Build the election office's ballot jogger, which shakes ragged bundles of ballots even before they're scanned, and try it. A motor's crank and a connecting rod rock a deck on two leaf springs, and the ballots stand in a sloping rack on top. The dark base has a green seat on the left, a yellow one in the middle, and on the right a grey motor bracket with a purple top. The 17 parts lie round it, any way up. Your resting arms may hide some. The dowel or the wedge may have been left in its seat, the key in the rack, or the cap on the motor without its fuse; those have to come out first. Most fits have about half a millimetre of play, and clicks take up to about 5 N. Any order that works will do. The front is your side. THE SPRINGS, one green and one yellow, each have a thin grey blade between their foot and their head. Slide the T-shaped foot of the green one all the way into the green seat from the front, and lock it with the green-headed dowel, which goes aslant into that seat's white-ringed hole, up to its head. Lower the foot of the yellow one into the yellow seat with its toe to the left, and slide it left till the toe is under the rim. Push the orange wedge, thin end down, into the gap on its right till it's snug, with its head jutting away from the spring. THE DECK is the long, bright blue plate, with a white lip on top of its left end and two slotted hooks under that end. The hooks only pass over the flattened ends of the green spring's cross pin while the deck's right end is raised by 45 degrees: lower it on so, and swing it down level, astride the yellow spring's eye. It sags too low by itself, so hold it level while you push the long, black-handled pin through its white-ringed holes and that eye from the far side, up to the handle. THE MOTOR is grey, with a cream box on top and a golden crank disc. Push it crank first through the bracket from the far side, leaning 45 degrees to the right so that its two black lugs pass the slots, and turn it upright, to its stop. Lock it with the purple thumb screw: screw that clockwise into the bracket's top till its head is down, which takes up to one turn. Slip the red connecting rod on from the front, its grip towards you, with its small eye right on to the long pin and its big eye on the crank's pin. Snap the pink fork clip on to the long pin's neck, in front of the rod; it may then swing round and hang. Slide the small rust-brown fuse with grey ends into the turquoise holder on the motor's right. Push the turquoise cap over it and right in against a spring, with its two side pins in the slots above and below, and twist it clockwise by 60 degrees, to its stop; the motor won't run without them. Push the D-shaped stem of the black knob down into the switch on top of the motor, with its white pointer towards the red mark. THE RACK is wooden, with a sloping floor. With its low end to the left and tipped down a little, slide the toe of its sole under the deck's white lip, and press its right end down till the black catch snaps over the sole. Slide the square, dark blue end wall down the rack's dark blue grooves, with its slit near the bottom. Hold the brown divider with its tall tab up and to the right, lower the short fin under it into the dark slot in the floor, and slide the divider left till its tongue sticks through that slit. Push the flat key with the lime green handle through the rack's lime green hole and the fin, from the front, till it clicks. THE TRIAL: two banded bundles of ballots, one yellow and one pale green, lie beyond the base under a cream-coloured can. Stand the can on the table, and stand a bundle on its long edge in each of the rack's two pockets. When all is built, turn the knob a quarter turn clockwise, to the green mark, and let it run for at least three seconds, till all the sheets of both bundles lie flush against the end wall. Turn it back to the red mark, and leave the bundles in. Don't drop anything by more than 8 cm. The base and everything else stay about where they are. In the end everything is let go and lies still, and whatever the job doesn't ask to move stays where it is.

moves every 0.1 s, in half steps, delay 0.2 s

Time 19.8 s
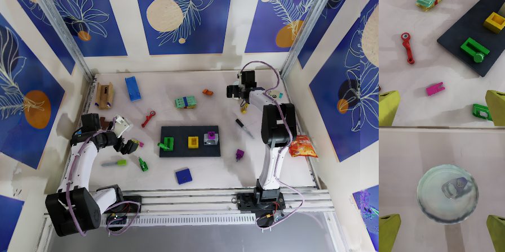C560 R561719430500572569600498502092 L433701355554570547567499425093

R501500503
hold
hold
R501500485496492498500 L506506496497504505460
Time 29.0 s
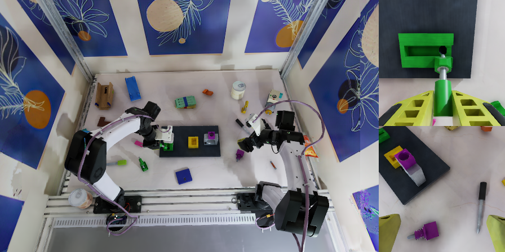C560 R555702355448570549567499574092 L458722352520598498501498400016

L469458501505504504490
L475464501505504504490
L478468500505504504490
L479470501505504504490
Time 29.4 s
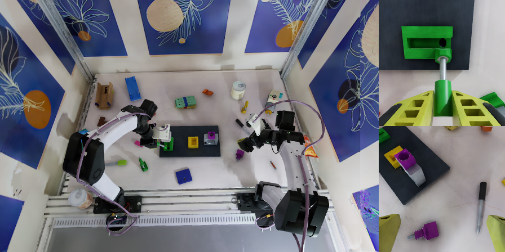C560 R555702355448570549567499574092 L456720352520598497501497400016

L479470501505504504490
L479470501505504504490
L479470501505504504490
L484474501505504504490
L496482500
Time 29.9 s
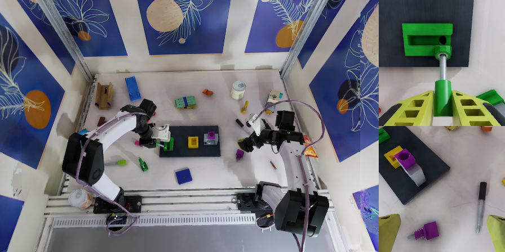C560 R555702355448570549567499574092 L454719353518598498501498400016

L504490500
L506496501
L507498503
L507498503
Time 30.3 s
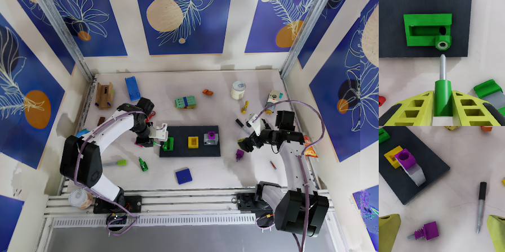C560 R555702355448570549567499574092 L452716352516599499500499400016

L505498503
L505500503
L504500502
L504500502
L504500502
L504500502
L504500502
L504500502
L504500502
L504500502
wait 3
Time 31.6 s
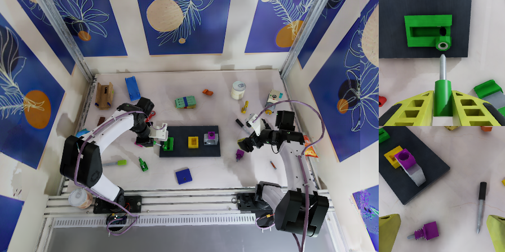C560 R555702355448570549567499574092 L452716353516599499499499400016

hold
hold
hold
R492504494487508500460 L486496498496496498490
R484510488473516501460 L469490494494494495490
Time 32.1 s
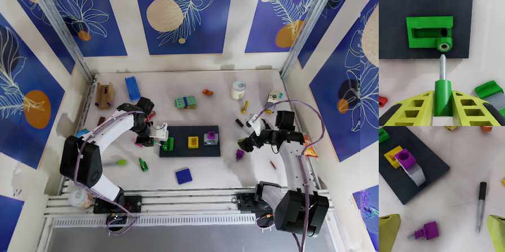C560 R555702355448570549567499574092 L453716353517599500499500400016

R473508483468518498475 L447478495493488492490
R468504483466518497500 L426468492491484491490
R479496488473518496500 L438472486490490493490
R482492491475518497500 L439470484491490491490
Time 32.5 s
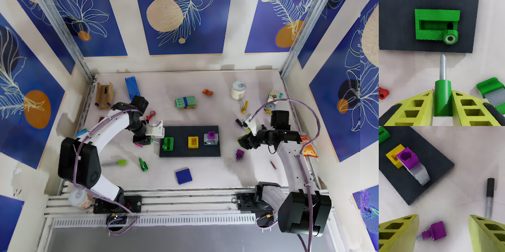C560 R551704353449574544570505571050 L448714355520598501506500400016

R483494490474518494500 L438468486492488489490
R479496488474516494500 L434464489492486489490
R460492486471518491500 L431460492494482488490
R442490483468520487500 L437460488494482488490
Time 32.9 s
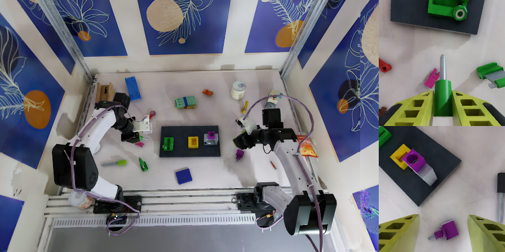C560 R547703352453579540574510567049 L436709356525597503518499402016

R433488482469520485500 L441462485494482488490
R434486484472524484500 L453462478494480488490
R438488486477528483500 L467462471495480487490
R435486487482526482500 L474462466495478487490
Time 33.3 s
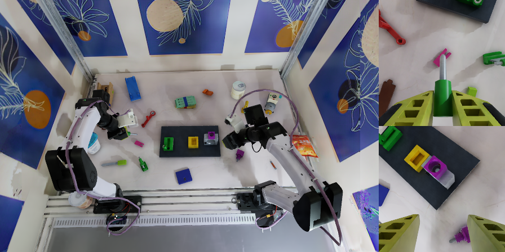C560 R535702349457585531575515564049 L424703358528596509532500405016

R455490492488524483500 L484468468494482488490
R461492495492524485500 L488460461496476485490
R458494495493522486500 L489452448497468483490
R444492493495518487500 L485444442500462482490
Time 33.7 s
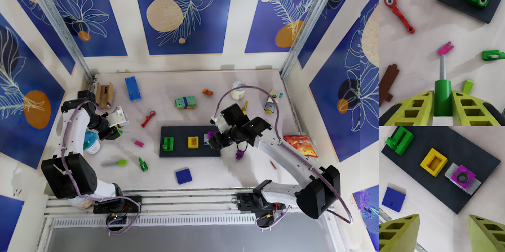C560 R523700345462589527579516559049 L418697355531594515543500410016

R437490492500516487500 L489444439500462482490
R437494492502516487500 L494462453498472486490
R440498491503516488500 L496476467497480488490
R440502491503516488500 L501488480494488490490
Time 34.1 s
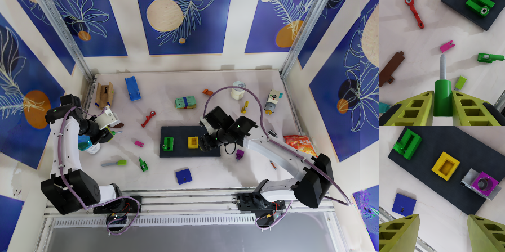C560 R512699343466590526582514556049 L414688349532591527559504419016

R437504492504514491500 L504496486493494492490
R430504493504514491500 L507498490493496492490
R424506493507514490500 L506498492494498495490
R418508490509514491500 L504500491494498495490
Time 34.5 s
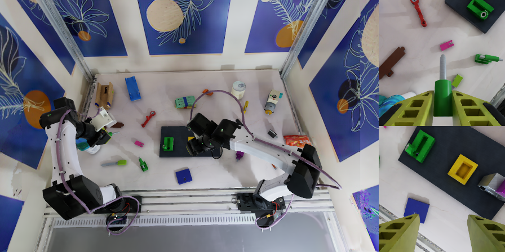C560 R501700339470592527583511554049 L413686347532590529563503422016

R441506494509512491500 L504498491494498495490
R443508495511514492500 L503500493494498495490
R437508497512514493500 L503500495495498496490
R422510492512514493500
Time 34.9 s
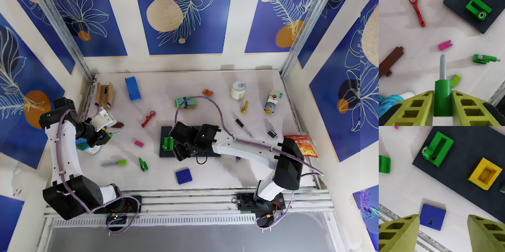C560 R488702335473592528585509553049 L413686346533590529563501423016

R443512495509510491500 L500504500
R444512496511512492500 L499504502
R443512495513512491500 L499504502
R426516487514512489500
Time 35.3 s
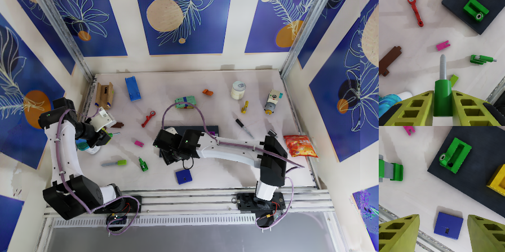C560 R477704332474591531586507551049 L414685345534590528564499423016

R449518487512510488500
R454520489512510488500
R452518493514510489500
R432518490515510492500
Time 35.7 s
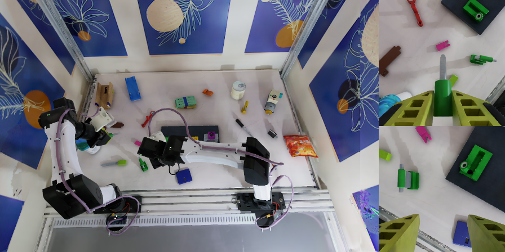C560 R465705329474590535587506549049 L414686346534590527564499423016

R448522489513508491500
R454528489511506490500
R461526495511506490500
R453524497512506493500
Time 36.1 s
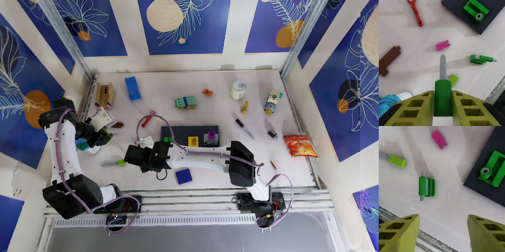C560 R453706326474589538588505548049 L414686346534590527564499423016

R461528495512504493500
R482528496511504490500
R491530505510504489500
R491530514510504489500
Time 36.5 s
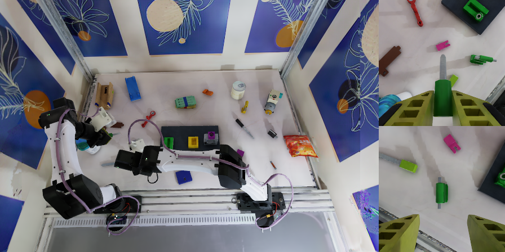C560 R445708325472587540588506547049 L414686346534590527564499423016

R489530515509504491500
R490532515509504491500
R492532516509504491500
R492526516508504493500
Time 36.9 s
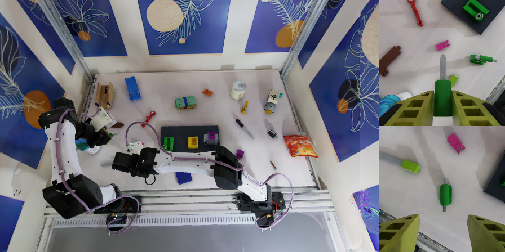C560 R443710324473587541588506547049 L414686346534590527564499423016

R496526518508504493500
R498528519508504493500
R499528520508504493500
R498528519508504493500
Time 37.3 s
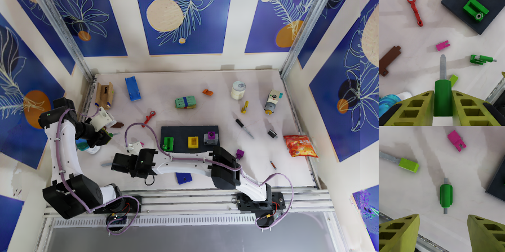C560 R442712325474587541588505547049 L414686346534590527564499423016

R497528516508502493500
R498526514508502493500
R498526514508502493500
R499526515508502493500
R499524515508502493500
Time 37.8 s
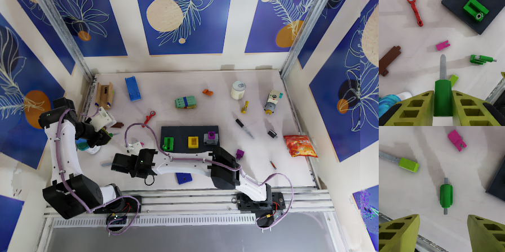C560 R442713325474587541588505547049 L414686346534590527564499423016

R498520514508502493500
R498510513506502496500
R498496508
R500488504
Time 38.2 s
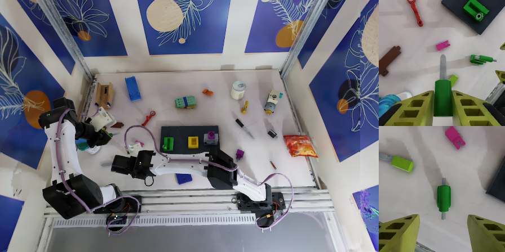C560 R442717326477587543589501546049 L414686346534590527564499423016

R499488502
R500492500
R502494501
R503496499
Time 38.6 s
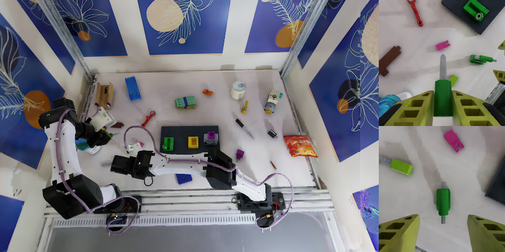C560 R442716326477587545589500546049 L414686346534590527564499423016

R503496499
R503496499
R503498499
R503498499
hold
R503498499
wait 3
R500500500
R496504503
R494512508497498501500
R490520513
R487530514
R483536512
R482540505
